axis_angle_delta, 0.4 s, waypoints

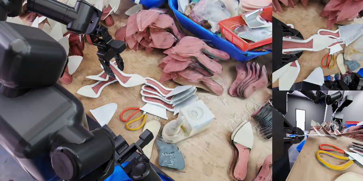R 189 -59 44, 21 95 -25, 11 -27 -96, 2. L 429 88 68, -1 -40 -92, -100 -1 1, 48. Camera -70 -452 1038, 41 35 -84, 64 -77 0

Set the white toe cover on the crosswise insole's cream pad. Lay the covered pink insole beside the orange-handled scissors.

right position: 5.8 -6.1 7.4; rotation: 0.08 -0.62 -0.78 15.2; gripper: 0.0
left position: -4.7 -2.9 4.1; rotation: 0.08 -0.01 1.00 18.8; gripper: 3.0
